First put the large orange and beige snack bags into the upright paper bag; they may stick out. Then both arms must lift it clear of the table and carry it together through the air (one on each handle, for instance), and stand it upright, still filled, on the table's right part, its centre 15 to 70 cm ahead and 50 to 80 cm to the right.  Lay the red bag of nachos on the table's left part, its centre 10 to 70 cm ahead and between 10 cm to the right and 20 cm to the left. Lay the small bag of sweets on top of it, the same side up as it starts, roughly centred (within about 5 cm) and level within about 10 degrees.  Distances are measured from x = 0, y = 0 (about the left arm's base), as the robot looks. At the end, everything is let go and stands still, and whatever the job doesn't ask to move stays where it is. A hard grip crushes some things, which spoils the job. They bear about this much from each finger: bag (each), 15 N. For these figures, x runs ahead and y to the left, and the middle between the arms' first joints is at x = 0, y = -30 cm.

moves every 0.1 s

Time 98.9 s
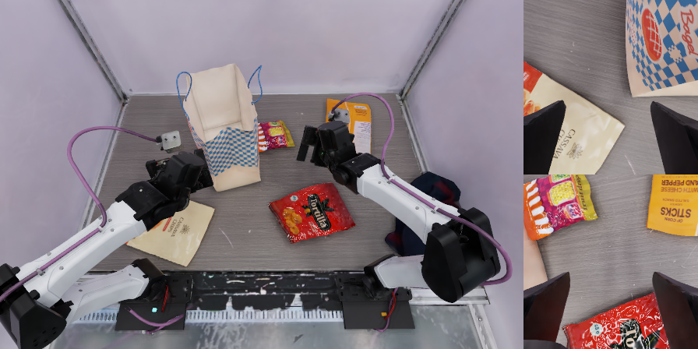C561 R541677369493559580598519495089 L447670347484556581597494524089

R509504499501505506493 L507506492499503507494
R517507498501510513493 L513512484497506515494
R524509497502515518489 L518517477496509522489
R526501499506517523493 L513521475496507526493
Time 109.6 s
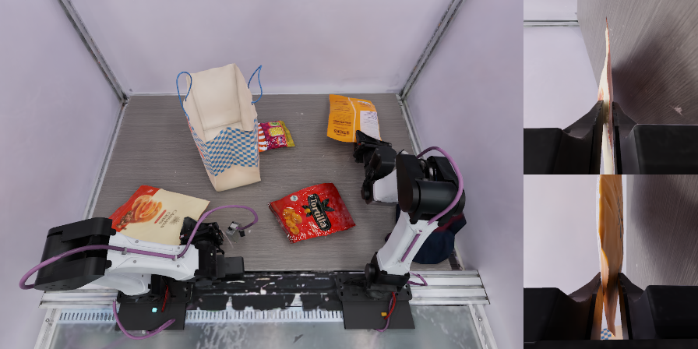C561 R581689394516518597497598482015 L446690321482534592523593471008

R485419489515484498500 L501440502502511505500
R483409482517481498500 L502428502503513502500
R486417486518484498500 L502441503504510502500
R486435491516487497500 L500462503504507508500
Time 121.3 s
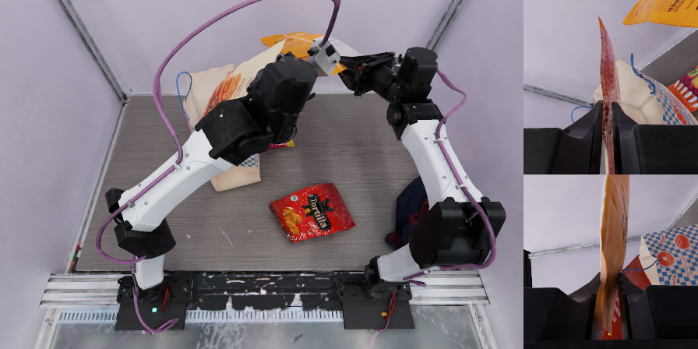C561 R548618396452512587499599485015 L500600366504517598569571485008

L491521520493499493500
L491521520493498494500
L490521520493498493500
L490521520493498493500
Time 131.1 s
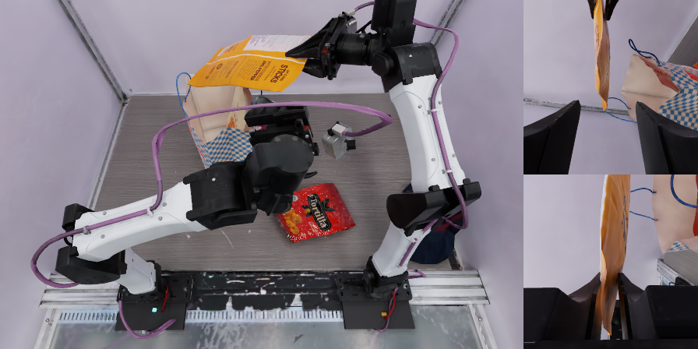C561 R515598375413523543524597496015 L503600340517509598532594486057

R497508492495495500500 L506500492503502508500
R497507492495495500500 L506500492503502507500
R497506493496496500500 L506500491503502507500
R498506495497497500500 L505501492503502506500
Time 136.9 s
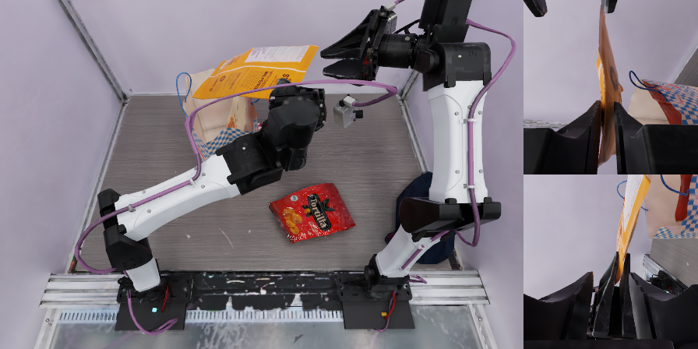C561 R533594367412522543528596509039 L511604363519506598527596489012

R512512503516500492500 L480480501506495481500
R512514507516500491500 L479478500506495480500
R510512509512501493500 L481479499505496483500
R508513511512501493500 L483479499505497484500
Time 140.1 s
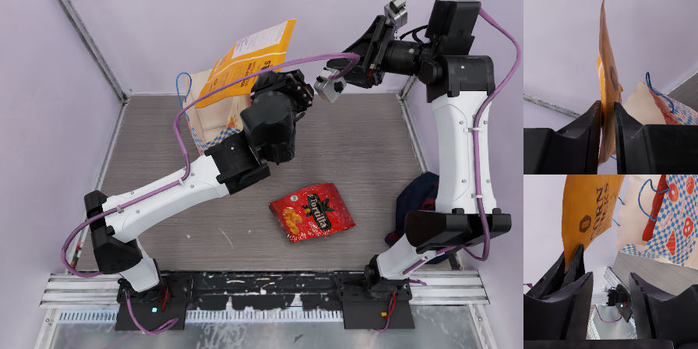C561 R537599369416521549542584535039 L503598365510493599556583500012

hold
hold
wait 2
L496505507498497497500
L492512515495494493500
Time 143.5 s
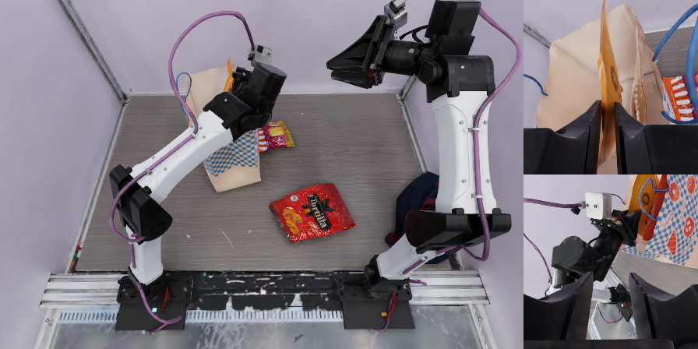C561 R537599368415521549541584535039 L480638390470534589590541514013

L476522497498490491500
L476518495498491492500
L478510494499491492500
L480503494501492493500
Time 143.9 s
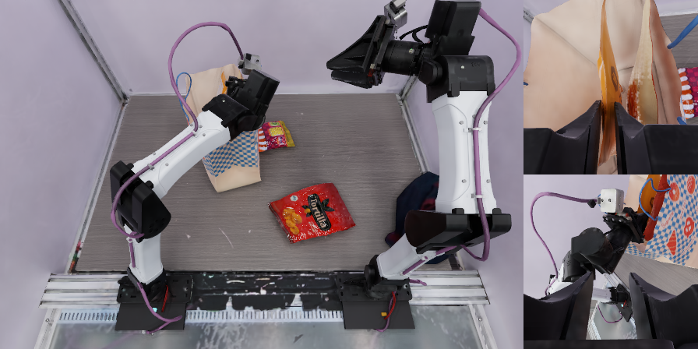C561 R537599368415521549541584535039 L476647391468541586592535518013

L481498493502492494500
L482498493502493496500
L482499493501493496500
L482502494500494496500
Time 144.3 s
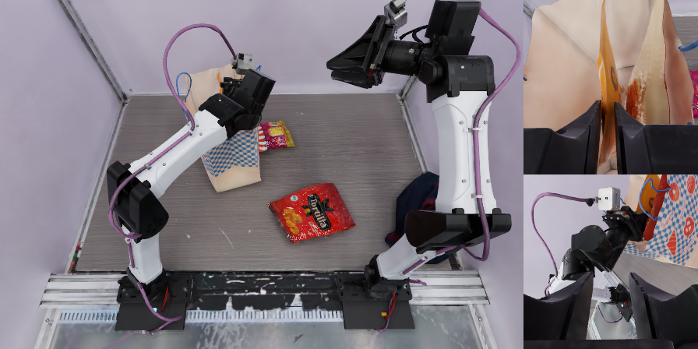C561 R537599368415521549541584535039 L474647391467541585593530521013

L484504494500494497500
L485504493499495498509
L487505493499496500500
L489506493499496501514
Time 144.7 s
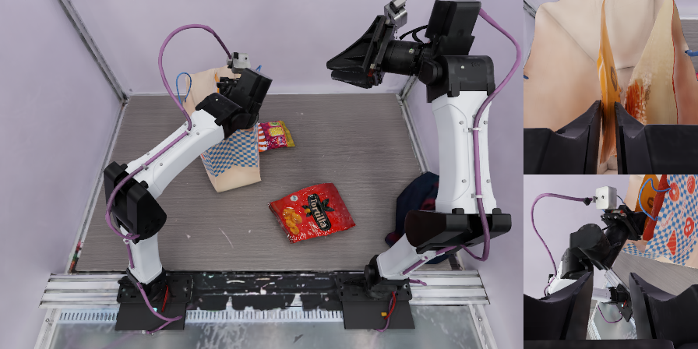C561 R537599368415521549541584535039 L473647391467542585593527523015

L489506493499497501514
L489505494499497501510
L489501495500496501500
L489497495501496501500
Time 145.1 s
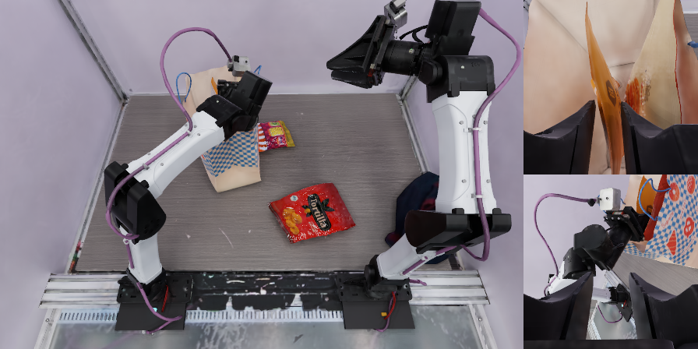C561 R537599368415521549541584535039 L473649390467543584594527522026

L489497495501496501500
L489497495500496501500
L490497496500497502500
L491497497500497502500
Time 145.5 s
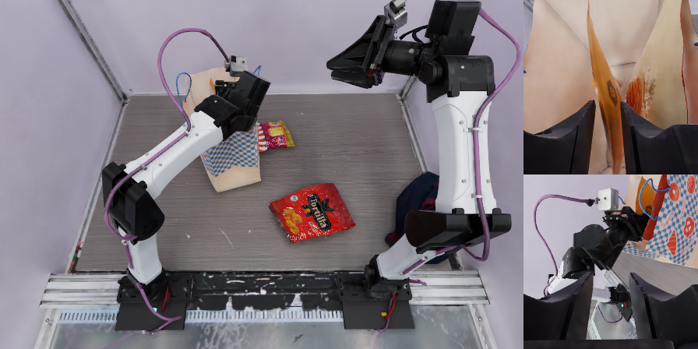C561 R537599368415521549541584535039 L471649390466543584593527524026

L494497497
L497498498
L499499498
hold
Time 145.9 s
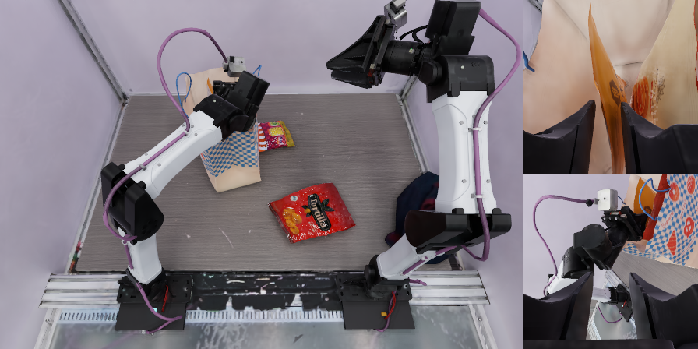C561 R537599368415521549541584535039 L470649389464543583592528526026

L501498500
L502499500
L502499500
L502499500
L502499500
L502500500
L502499500
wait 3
R491512503507501497500 L506490490
R483524505514501493500 L510480480
R485523505514502493500 L508480481
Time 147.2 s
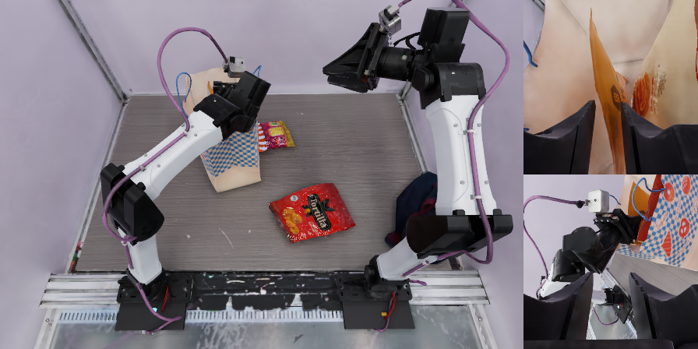C561 R535605369416522549543583536039 L471647387464543583592529526026

R483517505519502492500 L511472476502500499507
R485511508524503492500 L509472473501499500507
R485514507524504491500 L508472472500499501506
R480520508526504490500 L506476477502500500500
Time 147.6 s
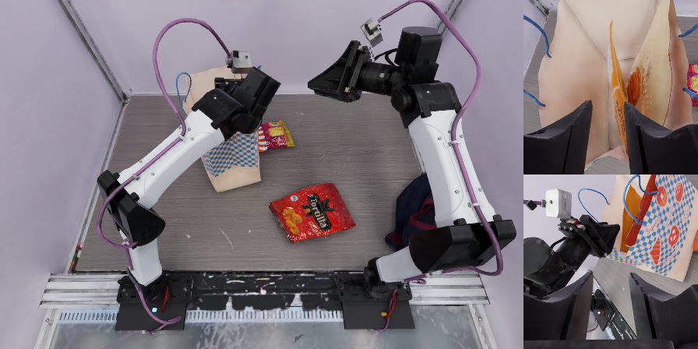C561 R529612370417521552548574547039 L475637380466542584594524525033

R479522512529505489500 L501488484503502501500
R477526514531506488500 L496498489503503501500
R477525516533506488500 L495497492505504500500
R479520518535507488500 L496491495508505498500
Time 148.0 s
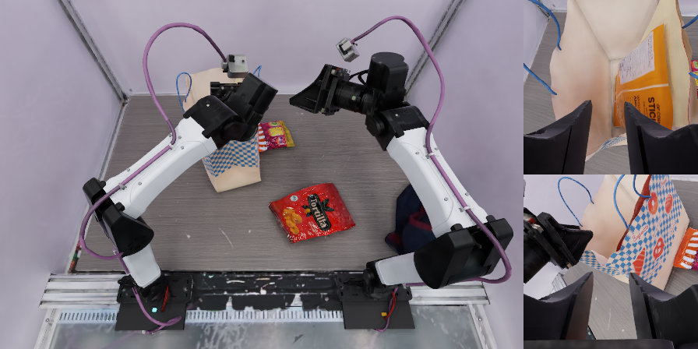C561 R521623371419519555554560559039 L473636375468541585594524524034

R480515518536507488500 L498490498509506497500
R482509519536507489500 L497491499510507497500
R482504519536507489500 L496492500510508496500
R484498520536508490500 L494494501511509496500
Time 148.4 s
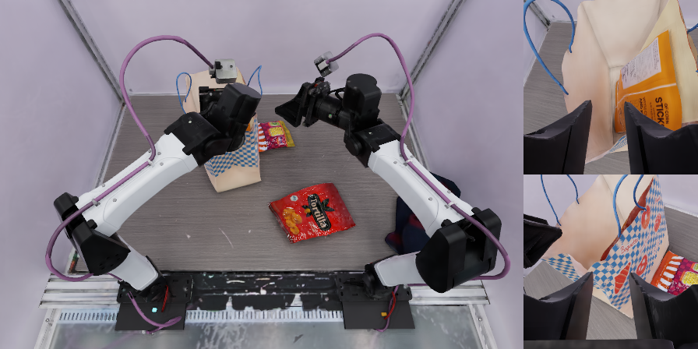C561 R512632374421511561560533573039 L469633371473533590596518522034

R485496522535508490500 L493494501511510496500
R491497520526507492500 L490494503511510496500
R497499517517506495500 L488494505511510496500
R502503512509506496500 L488495506511511496500
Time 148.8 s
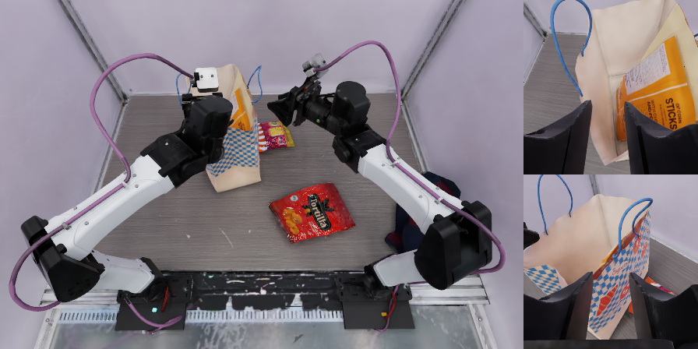C561 R509630377423501564564512576039 L462632369480525595598512518034

R502504508505505497500 L489497506512511496500
R501507506503504498500 L490497506512512497505
R500508505501503498500 L491497506512512497505
R500508504 L492496506512513498500
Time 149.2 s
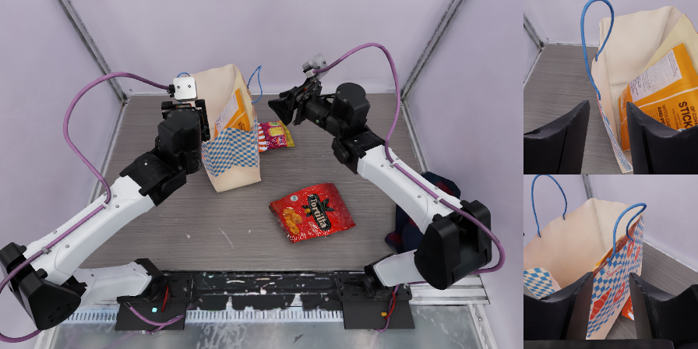C561 R509630378425499566566508575039 L454633368486517598599506513038

R500506503 L493496506513513498500
R500504501 L500496507510511499500
R500503500 L502496508510511500500
L504496508509511500500
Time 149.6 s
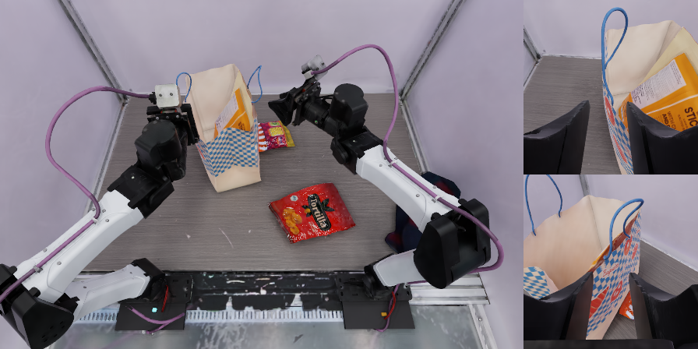C561 R509631379426500567567508574039 L449632368491508599600501509038

L503501507508510501500
L502500506508510501500
L504498506509510500500
L503498506509510500500
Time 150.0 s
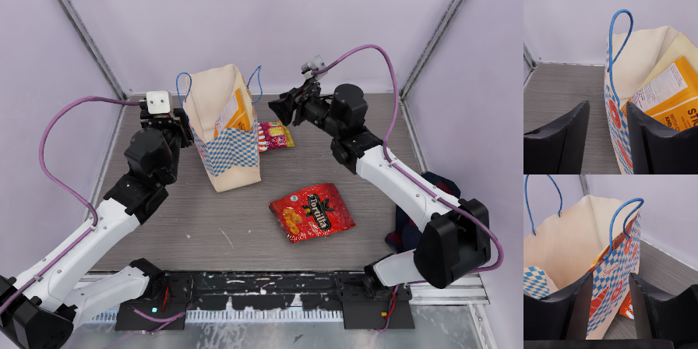C561 R509631379426500567567508574039 L446632368495502600600499505038

L503498506510511500500
L504497506512512500500
L506497506513513500500
L509496506514513500500
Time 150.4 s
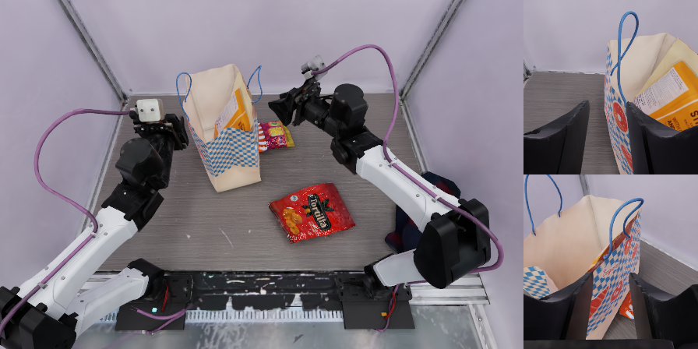C561 R509631379426500567567508574039 L444633368500494600600495500038

L512494506512511501500
L512492505509509502500
L511492504507507502500
L509495505505506503500
